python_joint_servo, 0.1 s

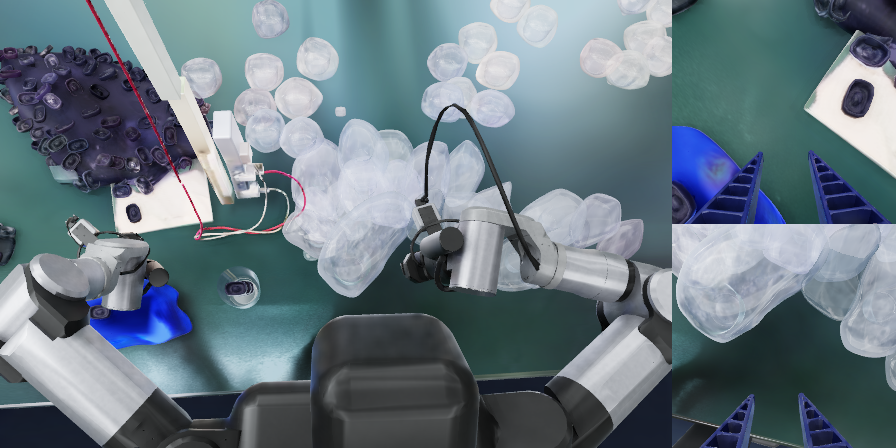R joints -63 -68 45 -133 -78 88 -27, 313 -153 211, 23 14 -96, 26 -96 -8, 38. L joints 77 147 30 -100 36 36 -54, 408 515 80, 42 46 -78, 75 -66 1, 41. Camera 64 27 1197, 33 -1 -94, -4 -100 0
right.servo_j([-1.102, -1.188, 0.792, -2.326, -1.359, 1.538, -0.468])
right.gripper.move(0.038)
left.servo_j([1.347, 2.571, 0.530, -1.740, 0.627, 0.623, -0.947])
left.gripper.move(0.041)

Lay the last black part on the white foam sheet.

left.servo_j([1.359, 2.540, 0.581, -1.825, 0.813, 0.798, -1.021])
